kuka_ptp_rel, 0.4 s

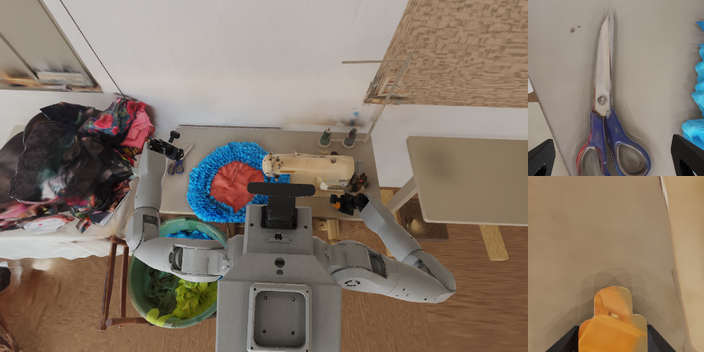R joints 13 -62 18 106 6 -21 46, 413 -359 19, 26 30 -92, 96 -22 19, 43. L joints 17 47 -9 -73 3 48 51, 659 516 118, 43 -20 -88, -44 -90 -1, 76. Camera -185 41 1474, 47 0 -88, 2 -100 1

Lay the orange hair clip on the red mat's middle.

R: PTP_REL {A1 1.36, A2 -2.57, A3 -2.69, A4 5.59, A5 -2.22, A6 -3.89, A7 1.10}
R: GRIP(0.0)
L: GRIP(77.3)
